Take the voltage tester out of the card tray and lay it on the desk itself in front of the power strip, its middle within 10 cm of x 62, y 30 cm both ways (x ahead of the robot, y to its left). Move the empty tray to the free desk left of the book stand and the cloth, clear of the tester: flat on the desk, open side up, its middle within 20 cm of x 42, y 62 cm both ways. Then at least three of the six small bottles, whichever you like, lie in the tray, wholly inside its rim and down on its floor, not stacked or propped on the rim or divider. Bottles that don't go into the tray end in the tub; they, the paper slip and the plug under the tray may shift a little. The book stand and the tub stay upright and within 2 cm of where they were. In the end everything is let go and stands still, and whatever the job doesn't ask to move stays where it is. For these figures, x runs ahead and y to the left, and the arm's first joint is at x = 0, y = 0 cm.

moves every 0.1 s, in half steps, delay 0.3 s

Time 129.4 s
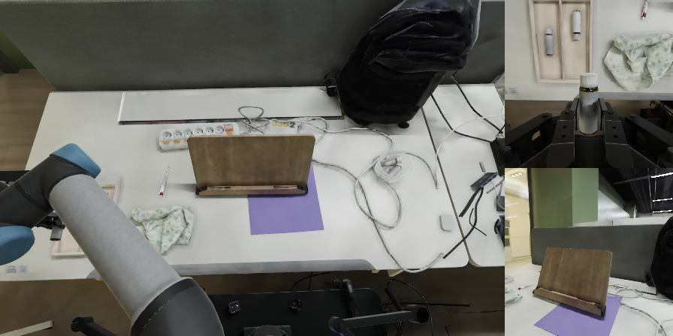C566 R373688292500600500600500503022

R468726521
R477742512
R486726504
R494694499
R497642496
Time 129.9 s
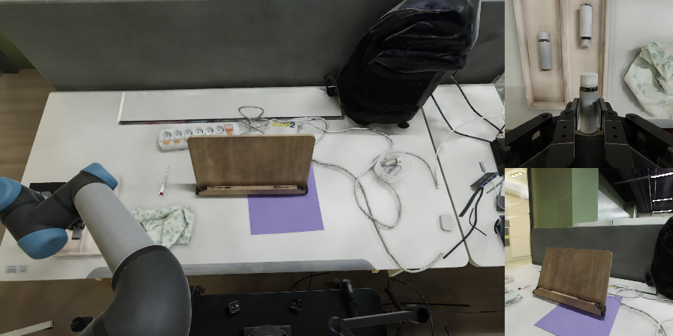C566 R367720298500600500600500503022

R500592496
R502552497
R501530498
R501516498
R500506500
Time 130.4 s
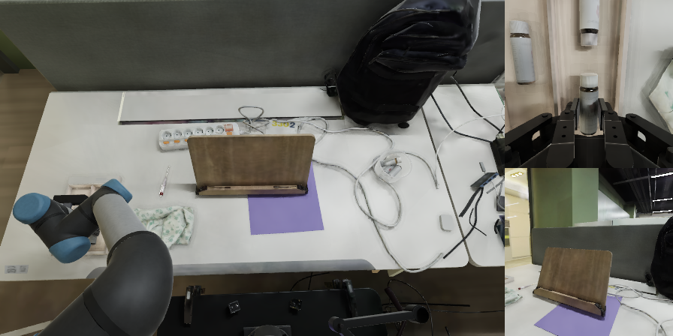C566 R366745298500600500600500503022

hold
R500494500
R500492500
R499492502
R497492501
